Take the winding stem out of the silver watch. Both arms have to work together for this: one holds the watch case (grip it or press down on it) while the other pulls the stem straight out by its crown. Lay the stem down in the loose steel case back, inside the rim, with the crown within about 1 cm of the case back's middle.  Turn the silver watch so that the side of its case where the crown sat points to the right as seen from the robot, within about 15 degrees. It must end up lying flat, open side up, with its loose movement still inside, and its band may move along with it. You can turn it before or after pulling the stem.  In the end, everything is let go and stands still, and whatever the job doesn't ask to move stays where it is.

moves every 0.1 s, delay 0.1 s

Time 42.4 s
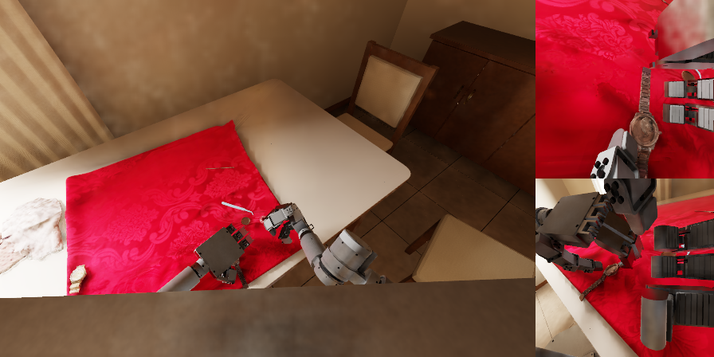C552 R496665332406531487480418447008e580626244 L468685317484598506531499595050e437617214 E500550

hold
L500501500
L500502500
hold
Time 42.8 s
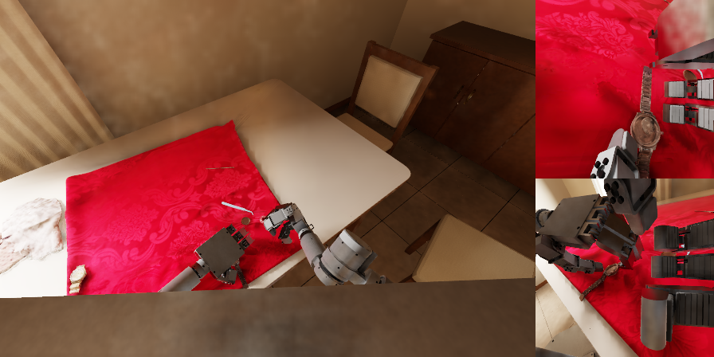C552 R496665332406531487480418447008e580626244 L468685317484598506531499595050e437617214 E500550

L500502500500500500495
L500503500500500500495
hold
hold
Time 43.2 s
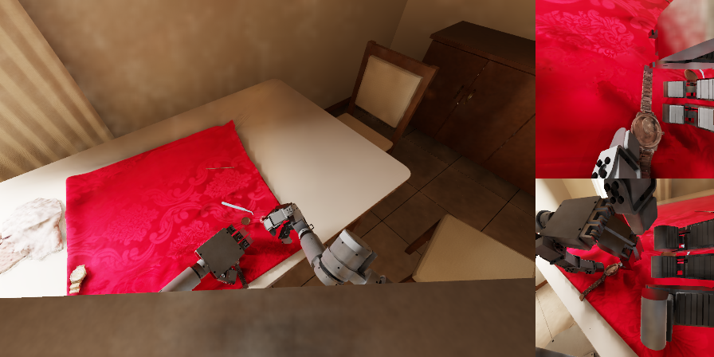C552 R496665332406531487480418447008e580626244 L468686317484598506531499595046e437617215 E500550

hold
hold
L499501499
L498500499
hold
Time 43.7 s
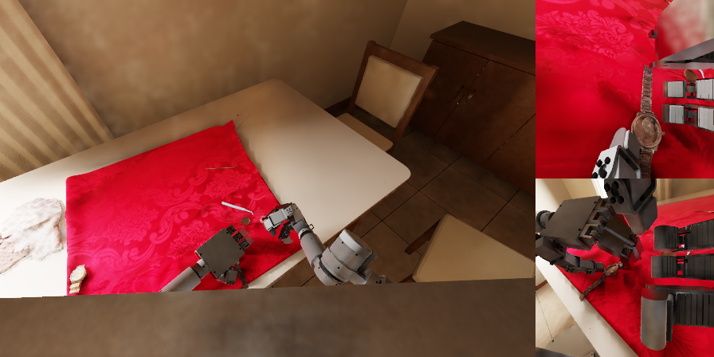C552 R496665332406531487480418447008e580626244 L468686317484598507531499595046e437617215 E500550

L500501500501501500494
L500502499501501500494
L500503499
L500502500
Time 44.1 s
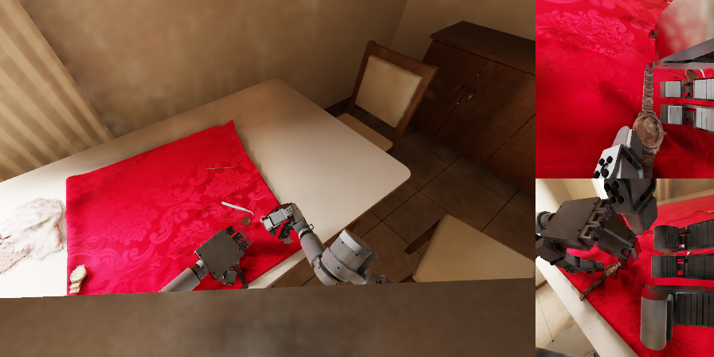C552 R496665332406531487480418447008e580626244 L468686317483598508532498595038e436617215 E500550

hold
L500501500
hold
hold
hold
